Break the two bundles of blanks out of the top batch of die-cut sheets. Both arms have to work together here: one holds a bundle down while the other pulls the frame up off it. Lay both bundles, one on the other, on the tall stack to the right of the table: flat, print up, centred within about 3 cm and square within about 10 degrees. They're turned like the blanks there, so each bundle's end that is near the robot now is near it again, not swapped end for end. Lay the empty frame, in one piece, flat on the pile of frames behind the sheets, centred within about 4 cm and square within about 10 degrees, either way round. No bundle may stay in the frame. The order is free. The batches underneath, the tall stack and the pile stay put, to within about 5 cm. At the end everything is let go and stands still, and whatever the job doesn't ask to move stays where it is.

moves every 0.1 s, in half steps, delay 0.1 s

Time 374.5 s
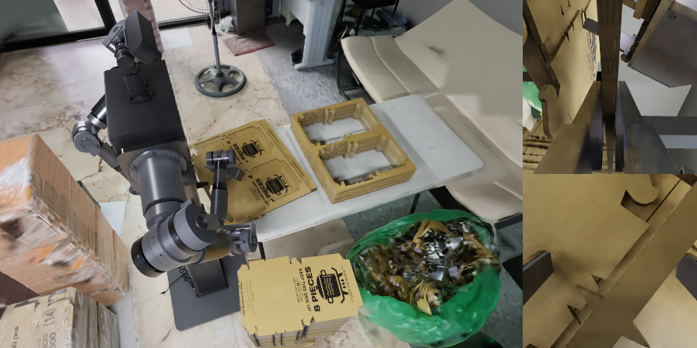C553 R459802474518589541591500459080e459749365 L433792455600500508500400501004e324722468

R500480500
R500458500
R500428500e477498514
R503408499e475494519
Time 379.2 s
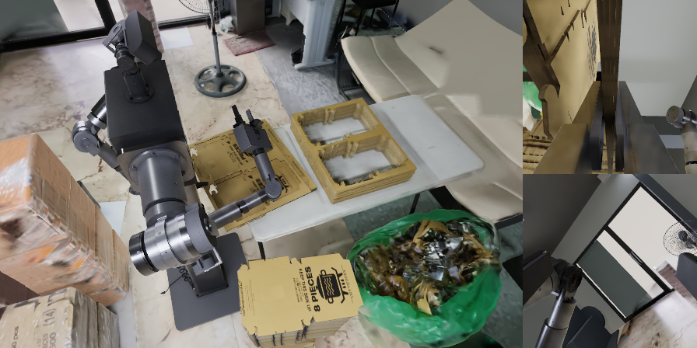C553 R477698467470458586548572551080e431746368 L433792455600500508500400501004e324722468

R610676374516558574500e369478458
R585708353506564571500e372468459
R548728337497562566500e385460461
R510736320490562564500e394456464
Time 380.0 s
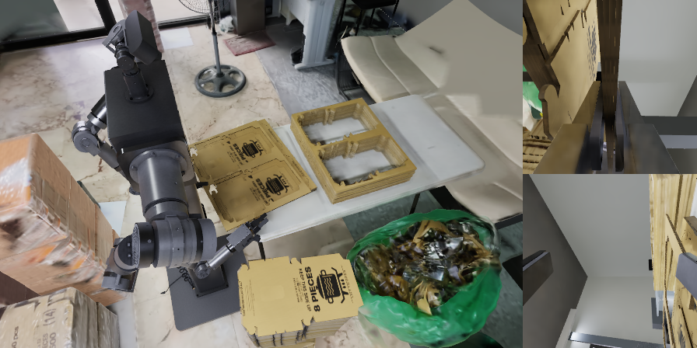C553 R494781400580482558504597524080e386732353 L433792455600500508500400501004e324722468

R394626352478534537500e449458482
R402594380482526530500e461464485
R423562412485518520500e471474491
R453536451492510512500e483484494
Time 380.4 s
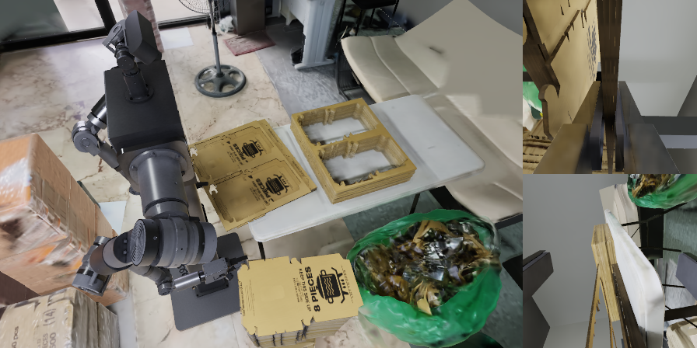C553 R475806371592511537484598511080e376724349 L433792455600500508500400501004e324722468

R481512481498504506500e492492498
R497502497
hold
hold
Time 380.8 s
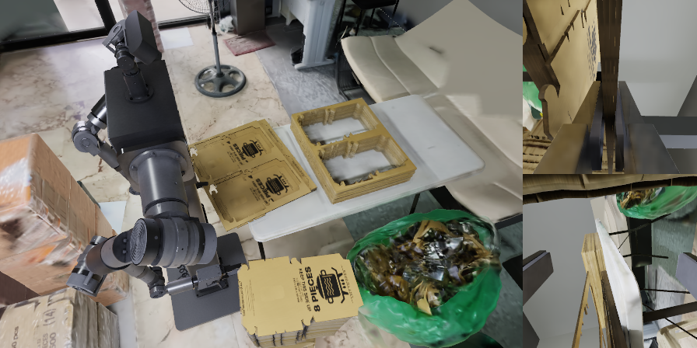C553 R470809367593516534480598509080e374723349 L433792455600500508500400501004e324722468

hold
L513480504
L528460511
L545432517
L556414520
L546424519
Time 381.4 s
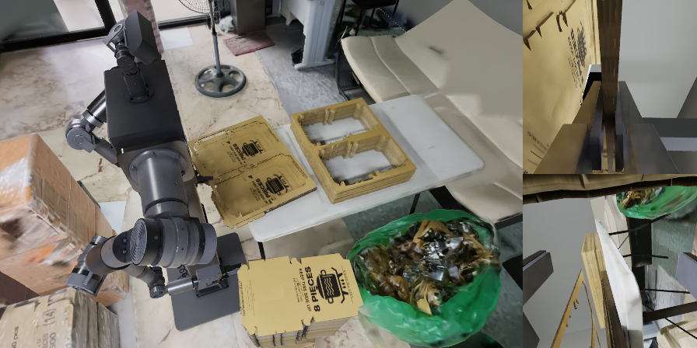C553 R470809367593516534480598509080e374723349 L441782458600501508501400502004e320718467

L533442515
L517470506
L504492501
hold
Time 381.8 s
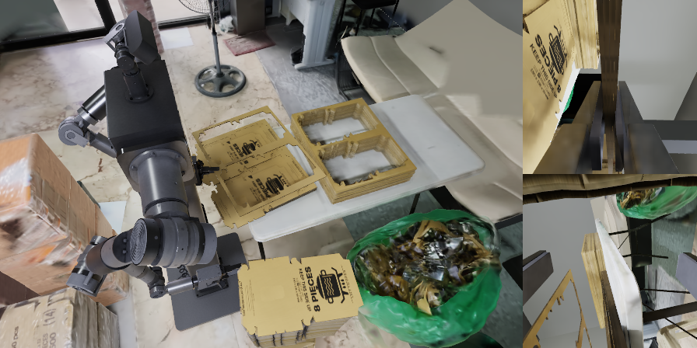C553 R470809367593516534480598509080e374723349 L447772461600500508500400501004e318715467

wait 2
L515506505e508512502
L558518521502500501496e531542508
L613526541e562578518
L664524559503498499496e594606528
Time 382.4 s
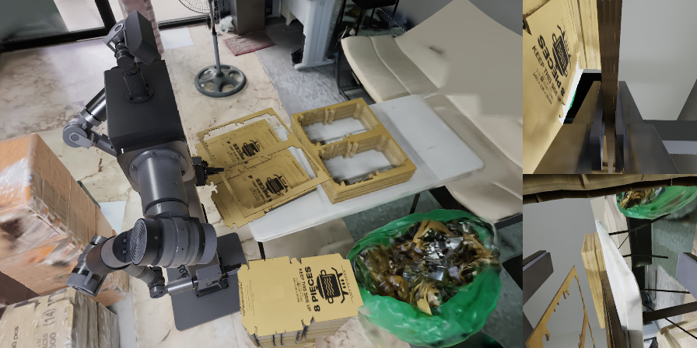C553 R470809367593516534480598509080e374723349 L455776463600502508502400501004e323720468

L694508569e619614534
L712486573e638610540
L709464569e646594543
L687450560e638572540
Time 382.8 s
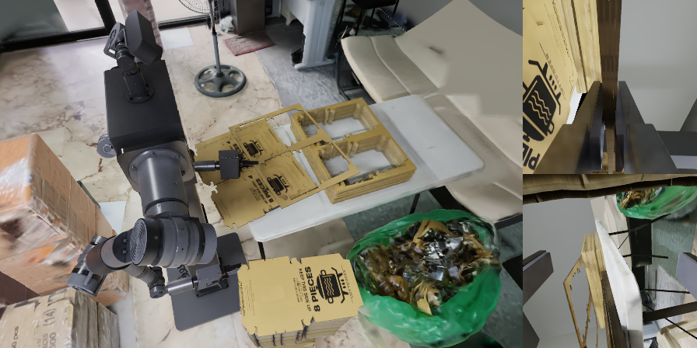C553 R470809367593516534480598509080e374723349 L493779476600503508503400500004e345741475

L647446545e613548534
L588458526e571526521
L537478510e529510509
L508494502
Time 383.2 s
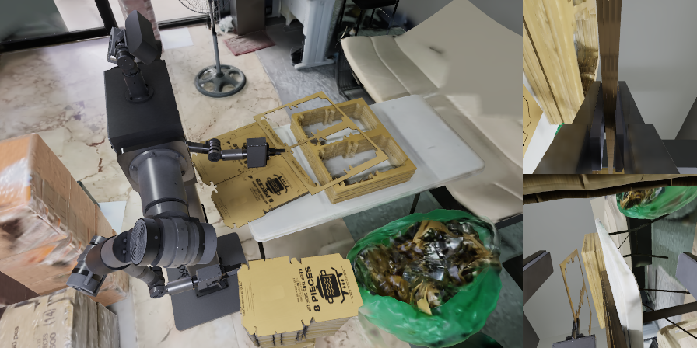C553 R470809367593516534480598509080e374723349 L518770484600501508501400499004e365750481

hold
hold
hold
L511506499500502500496e510506509
L538520500500508500496e539516529
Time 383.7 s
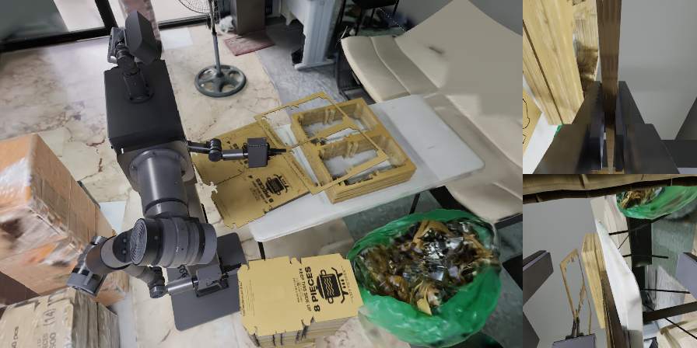C553 R470809367593516534480598509080e374723349 L519771484600501508501400500004e367751482

L572534506499512497496e575526554
L600542522501514498496e604528574
L619542541503516499496e625520587
L625530561504514499496e632508591
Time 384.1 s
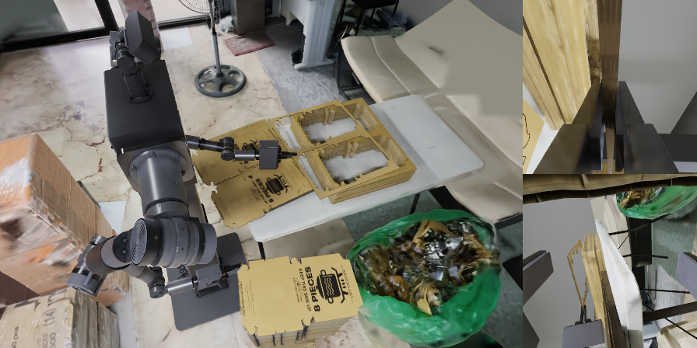C553 R470809367593516534480598509080e374723349 L535780486600501499501400502004e382755493

L617516574504510501496e622496585
L595504571502506501496e599488570
L559498551e564490544
L526496523e525494519
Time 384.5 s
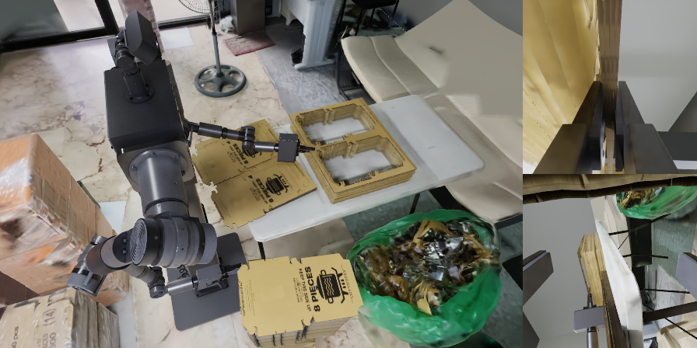C553 R470809367593516534480598509080e374723349 L555784499600502493502400501004e403755507

L506496506
hold
hold
hold
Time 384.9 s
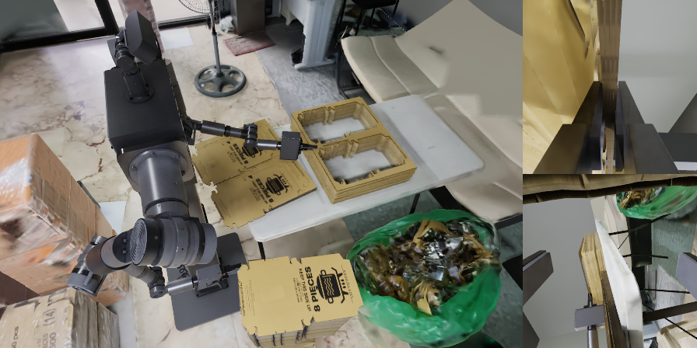C553 R470809367593516534480598509080e374723349 L557784501600502493502400500004e406754510

hold
L502496501496500513514
L502492501491500527508
L500486500490502530514
L500484500490502530512
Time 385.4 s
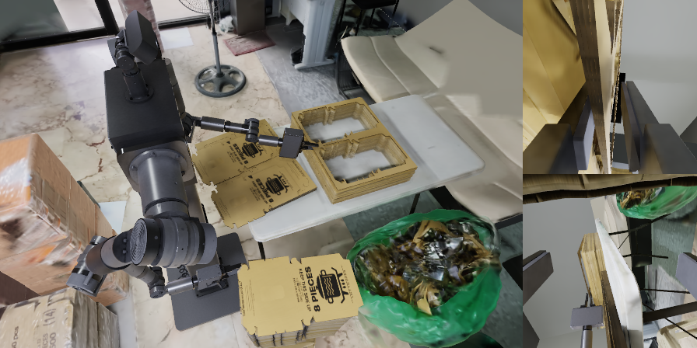C553 R470809367593516534480598509080e374723349 L558783501599515493515401505017e406754517

L504480501492502531518
L505478504492502531514e557460615
L503480503491500529516e574440629
L502480507496502526512
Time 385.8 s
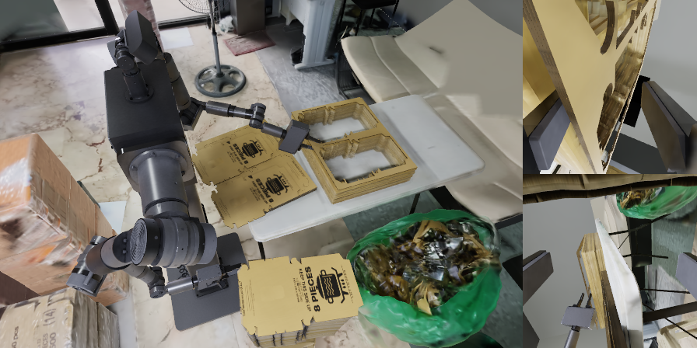C553 R470809367593516534480598509080e374723349 L558780501592538491539409515043e413749537

L494484504498502512500
L489484509506504500500e519464550
L474502496e498488525
L477498493
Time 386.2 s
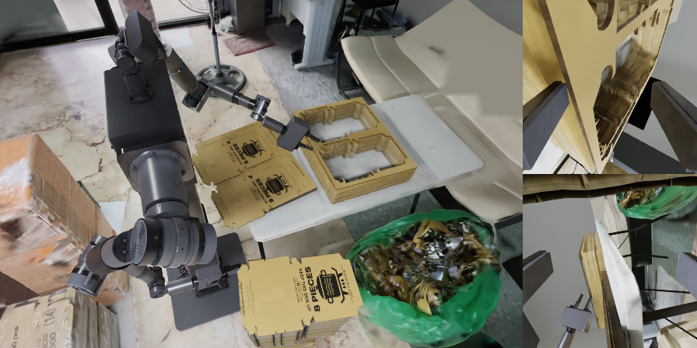C553 R470809367593516534480598509080e374723349 L555779501588547489548414516050e423737556

L475500492
L473502491
L473502491
L474502489e489502507
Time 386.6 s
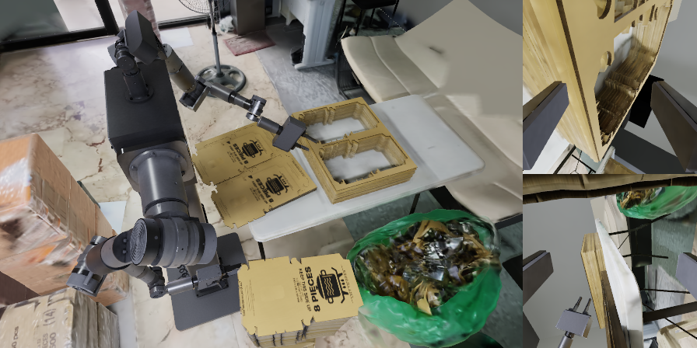C553 R470809367593516534480598509080e374723349 L550778499588546489548413516050e421738557

L466484493500498500511e488496517
L461466498502500501511
L455444502500500500521
L451430507500500500519
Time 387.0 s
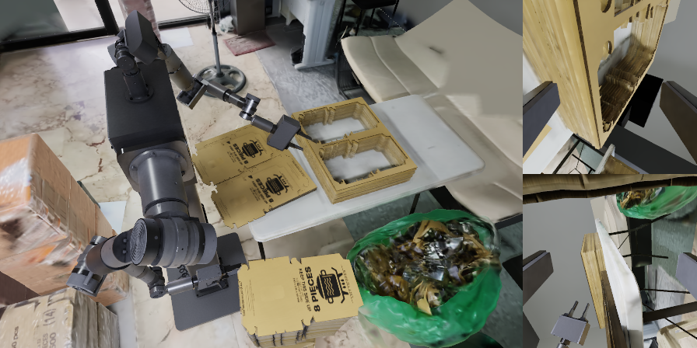C553 R470809367593516534480598509080e374723349 L543773498588546490547413516068e418737560

L469458505500500500505
L493490502
hold
hold
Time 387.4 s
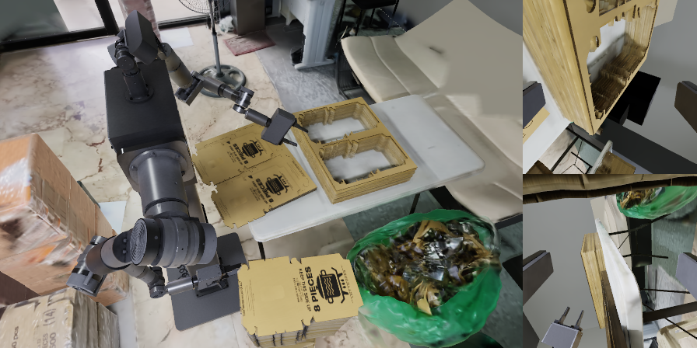C553 R470809367593516534480598509080e374723349 L538766499588546490548413516079e415736564

hold
L498500499498500499500e494502500
L497502503495500496500e480510498
L491506508492500493500e463520492
L485510514490498491500e442530485
L476514522489496490500e425536480
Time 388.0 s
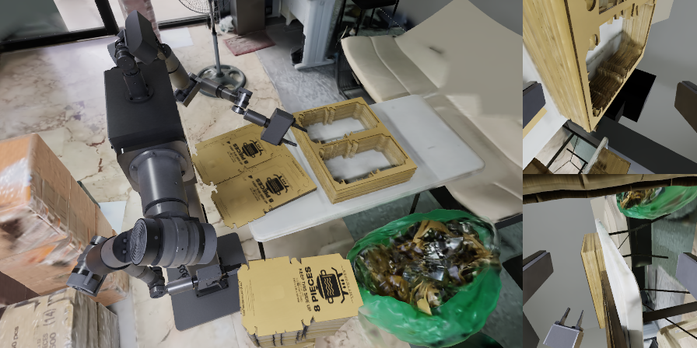C553 R470809367593516534480598509080e374723349 L537766500590542488544412519079e410739563

L465518529487494487500e407538474
L454524540490494486500e390536471
L437532551494494486500e373532465
L421536563498494487500e359522461
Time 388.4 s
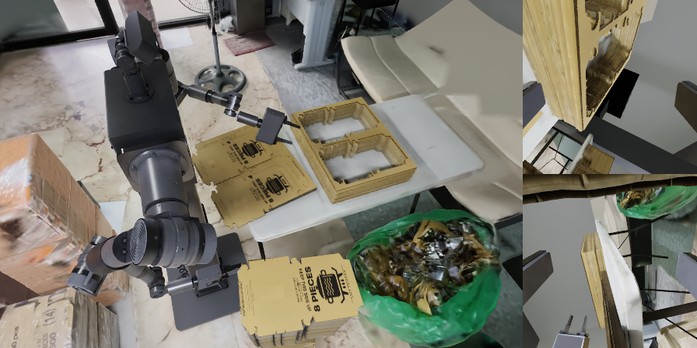C553 R470809367593516534480598509080e374723349 L530768507594531488533409526079e390745558

L403542567502494488500e350508458
L382546571507494490500e343494453
L363550567513498494500e337478452
L346548560516502497500e337460452
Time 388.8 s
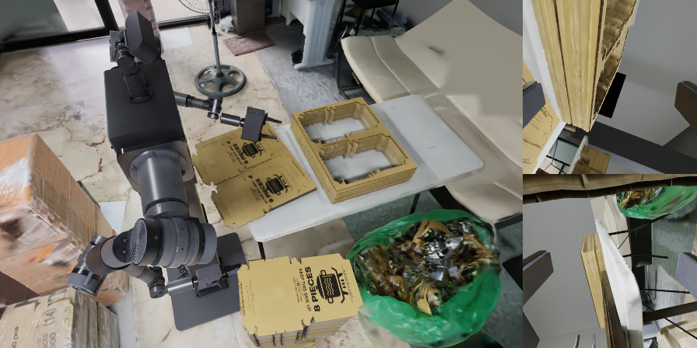C553 R470809367593516534480598509080e374723349 L509774520597521491522405524079e359746550

L331548548521506500500e343442452
L321546539523512505500e351426454
L316544525524516510500e363414456
L314538509525520512500e376406460
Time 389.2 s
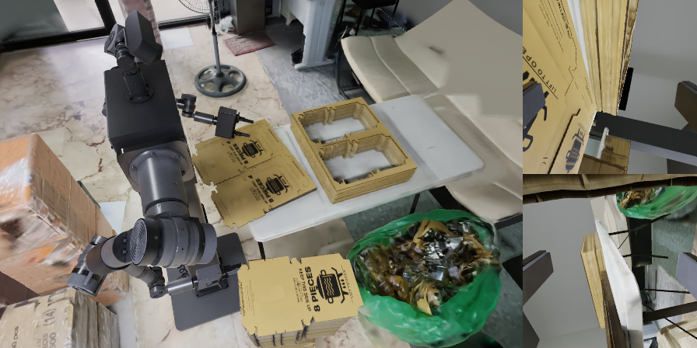C553 R470809367593516534480598509080e374723349 L476782529597521486522403506079e329734540

L312534502524522516500e390398462
L319526494523526520500e405396467
L331520490518526523500e423400471
L342512487514524521500e437404475
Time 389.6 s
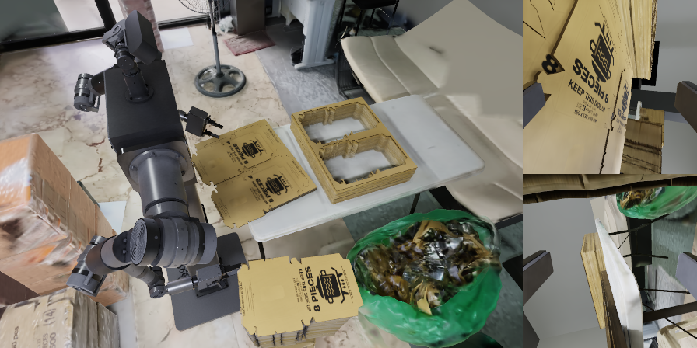C553 R470809367593516534480598509080e374723349 L438787529590535473532406484079e307715533

L361508487513522519500e452416480
L386504488509520518500e464430486
L419502491505514512500e478450491
L453500495504508508500e487470494
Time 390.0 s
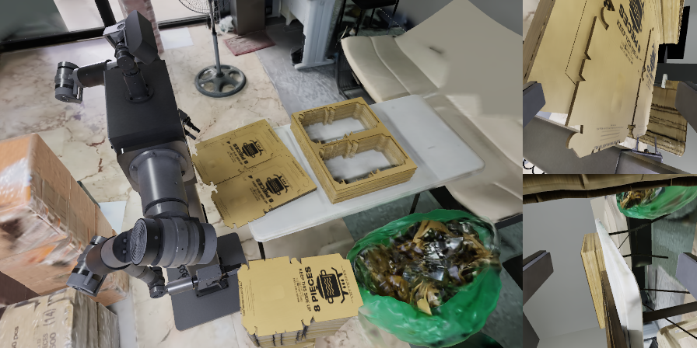C553 R470809367593516534480598509080e374723349 L412788526580548463539413471079e298699529

L482500498e495486496
L496498499
hold
hold
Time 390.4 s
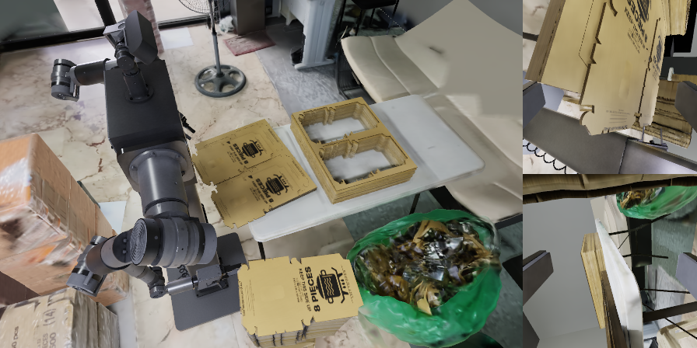C553 R470809367593516534480598509080e374723349 L408788526578550462541414469079e297696528

hold
L497504497498500499500e501506496
L491520489494500498500e506520489
L486540477489500494500e512538483
L489550463485500489500e520556477
L493554451480498485500e528568471
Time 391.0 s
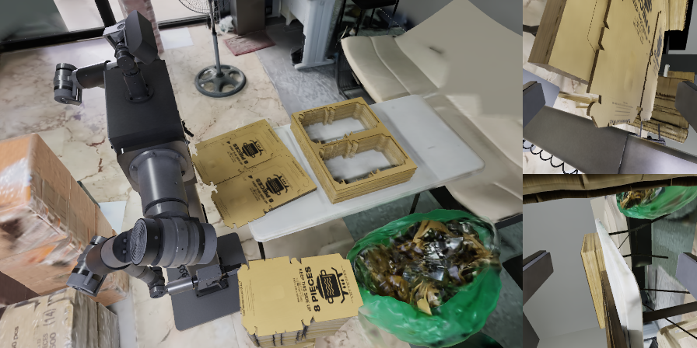C553 R470809367593516534480598509080e374723349 L406794521579546458537411473079e299701526

L503550446479496481500e535574469
L513542439479494474500e543578470
L523532440479492472500e550580470
L526524445483490474500e552572470
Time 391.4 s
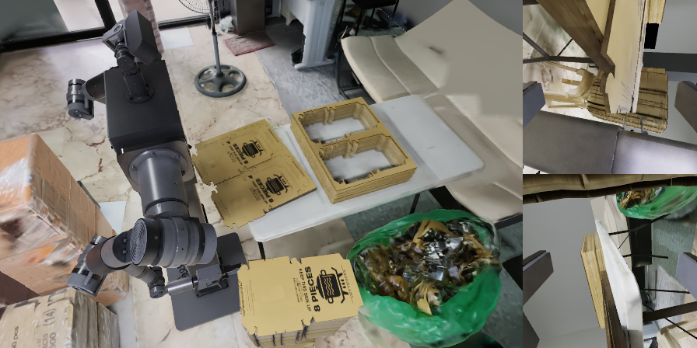C553 R470809367593516534480598509080e374723349 L406803509585525454522403488079e306716520

L534512454486488472500e553566473
L531508462487488475500e549558478
L526504473492488480500e539544483
L517504487497494491500e522524490
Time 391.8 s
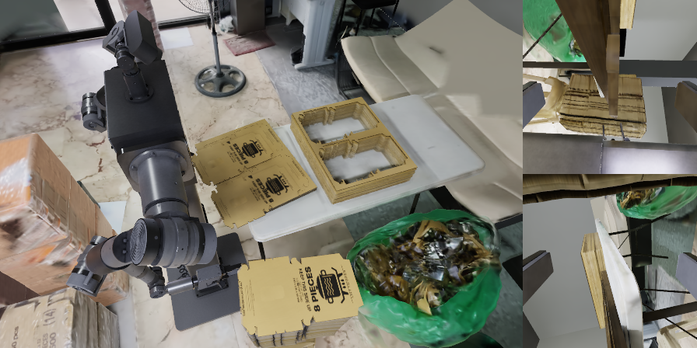C553 R470809367593516534480598509080e374723349 L411805500592504460504400499079e315728515

L508502496e509510497
hold
hold
hold
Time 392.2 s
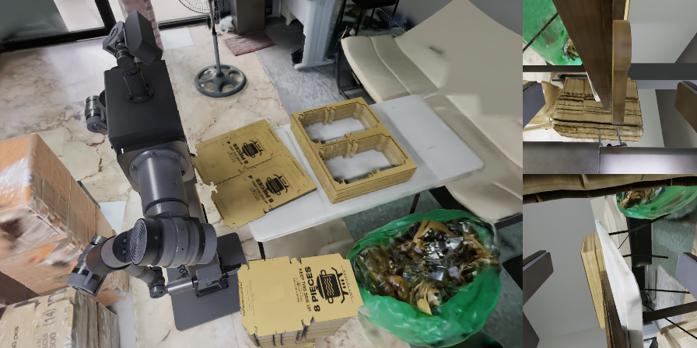C553 R470809367593516534480598509080e374723349 L413805498592501462501400500079e318731514

hold
L500500500498500499460
L500500500500500500460
L501500498500500500460
L499500497500500500460
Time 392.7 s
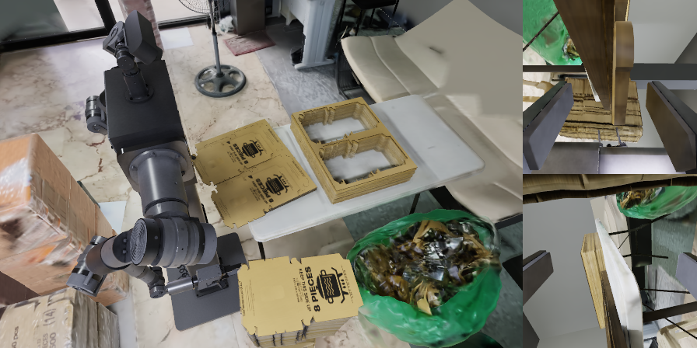C553 R470809367593516534480598509080e374723349 L413805498592501462501400500036e318731514

L500500500500500500471
L500498500500500500491
hold
hold
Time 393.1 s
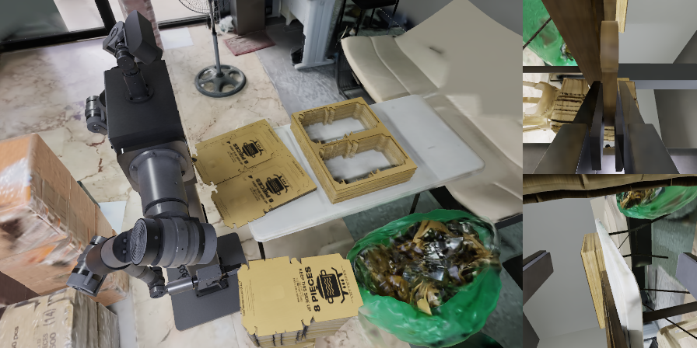C553 R470809367593516534480598509080e374723349 L413804498592500462500400500004e318731514

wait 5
L501486498
L502472494
L509442478
L516420463
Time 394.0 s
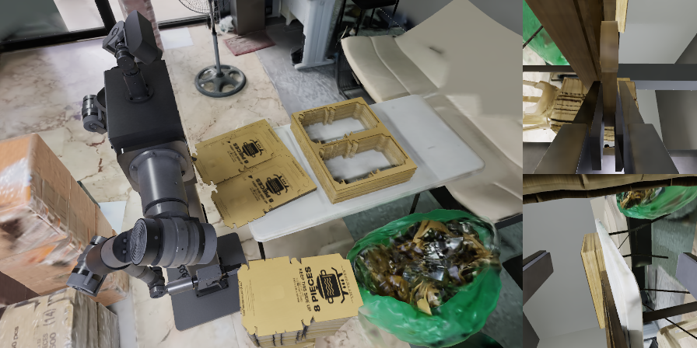C553 R470809367593516534480598509080e374723349 L413803498592501462501400500004e316729513

L517410455
L520408452
L517428461
L512444470
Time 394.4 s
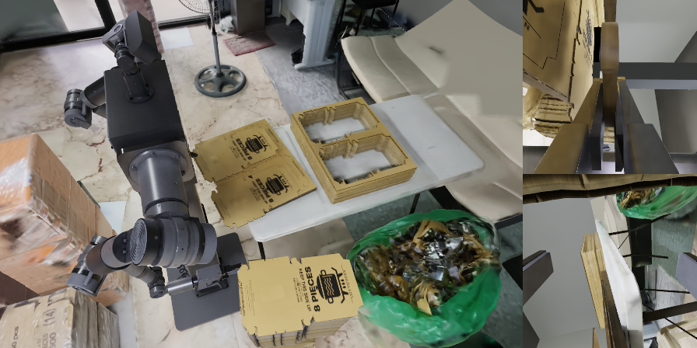C553 R470809367593516534480598509080e374723349 L419783489592501462501400500004e306717508

L505472485
L500490494
hold
hold
